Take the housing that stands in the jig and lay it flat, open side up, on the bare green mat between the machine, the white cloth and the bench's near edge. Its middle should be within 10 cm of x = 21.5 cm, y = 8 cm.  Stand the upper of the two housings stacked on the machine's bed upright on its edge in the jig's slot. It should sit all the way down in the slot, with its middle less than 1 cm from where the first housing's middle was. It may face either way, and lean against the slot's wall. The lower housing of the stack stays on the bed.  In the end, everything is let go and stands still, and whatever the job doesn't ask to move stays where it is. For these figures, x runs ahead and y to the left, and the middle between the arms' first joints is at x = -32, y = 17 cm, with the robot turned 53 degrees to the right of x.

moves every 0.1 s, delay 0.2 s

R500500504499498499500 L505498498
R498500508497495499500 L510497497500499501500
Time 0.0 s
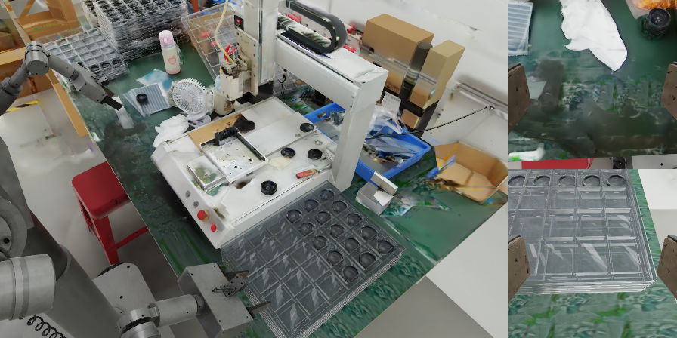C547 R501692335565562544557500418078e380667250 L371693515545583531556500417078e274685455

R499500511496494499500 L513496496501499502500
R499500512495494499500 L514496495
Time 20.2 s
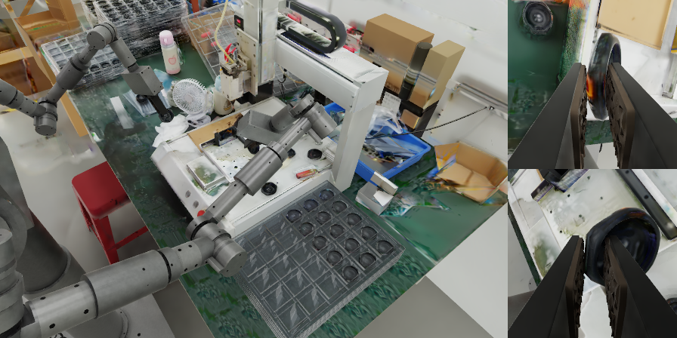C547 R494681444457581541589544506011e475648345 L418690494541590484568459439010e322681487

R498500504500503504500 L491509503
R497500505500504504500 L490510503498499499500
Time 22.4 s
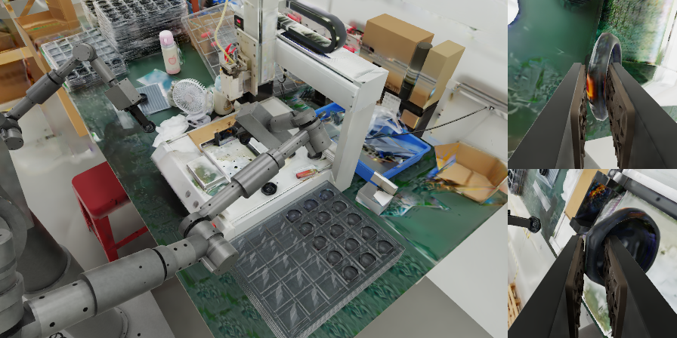C547 R489679455447565554569571483011e471649347 L397710501551581472565442451010e292687473

R497500505500504504500 L490510503498499498500
R498500505500504504500 L490510503497499498500
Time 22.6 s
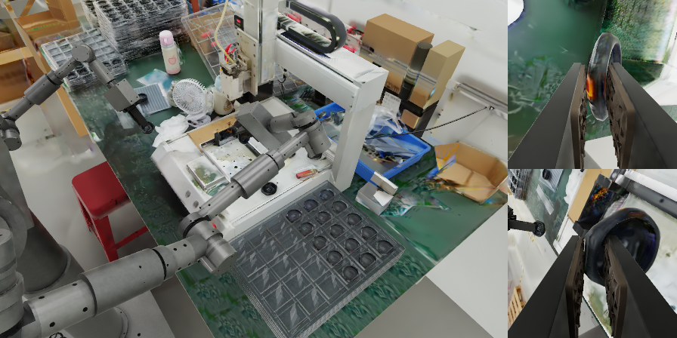C547 R488679456446563556566573481011e470650347 L395712502553580471564440452010e290687472

R497500505500503504500 L490509503497499499500
R497499505500504504500 L490509504498499499500
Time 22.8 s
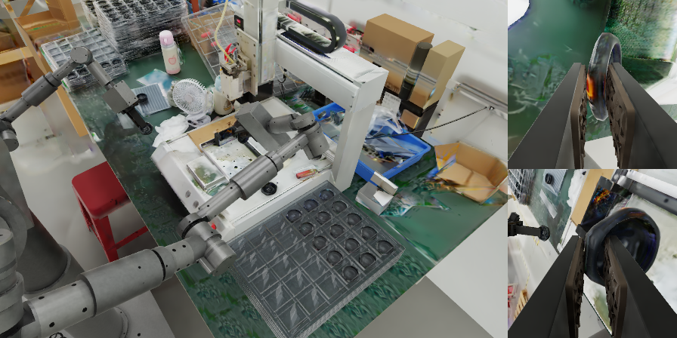C547 R488679457446562557563575479011e470650347 L393714503554578470563438454010e288687470

R498500504500503504500 L491508503498500499500
R498500504500503504500 L491509503498499499500
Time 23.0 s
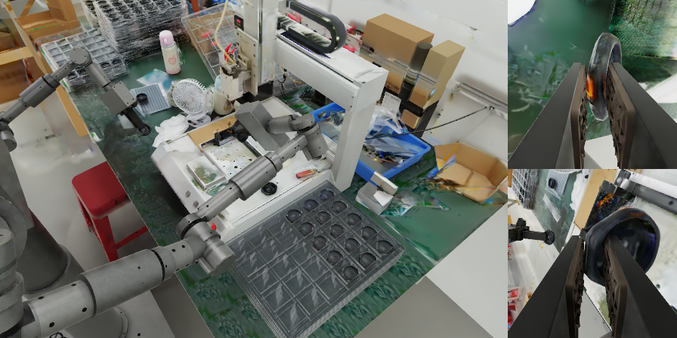C547 R487679458446560559560577477011e469651347 L391716504555577469563437455010e286687469

R497500504499504505500 L491510503498499499500
R497499505500504505500 L491510503498499499500
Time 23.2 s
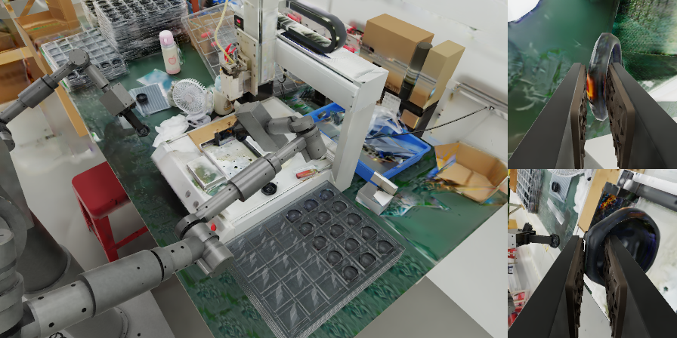C547 R487679459445558560557578476011e468651348 L389717504556576468563435456010e285687468

R497499505500504504500 L491510503498499498500
R497500505500504504500 L491510503498500498500
